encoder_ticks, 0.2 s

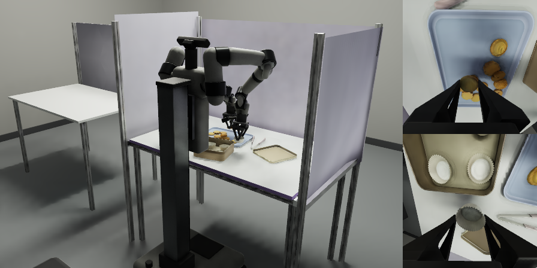R joints -87 33 -112 -109 30 37 -39, 314 -102 94, -19 -4 -98, 94 28 -20, 55. L joints -48 29 -67 -98 -13 63 -62, 490 77 76, 1 -1 -100, -99 -11 -1, 36. Torso joints 640. Base. Camera -1313 -1148 819, 73 59 -34, 63 -78 0
1061,2418,779,808,2394,2468,1600,55,1504,2375,1291,935,1896,2762,1338,36,640,0,0,2048

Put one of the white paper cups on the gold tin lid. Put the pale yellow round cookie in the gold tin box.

1054,2433,772,839,2368,2425,1572,54,1504,2431,1276,859,1908,2762,1350,32,640,0,0,2048
